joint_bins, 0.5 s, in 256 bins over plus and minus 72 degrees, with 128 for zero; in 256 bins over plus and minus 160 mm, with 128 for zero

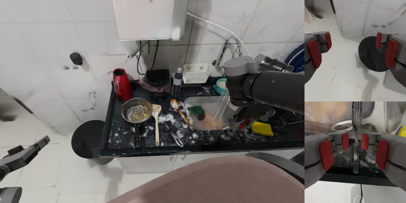R joints -32 88 -11 71 -57 -90 124, 247 -653 7, -1 -1 -100, -27 -96 1, 36. L joints -89 -92 108 -90 23 45 -31, 616 423 25, 74 2 -68, 3 -100 0, 106. Torso joints 111. Base. Head -24 52. Camera 71 -30 777, 57 -25 -78, -41 -91 0

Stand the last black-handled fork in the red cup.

129 129 128 129 128 128 128 83 128 128 128 128 128 128 128 255 128 128 128 126 128 128
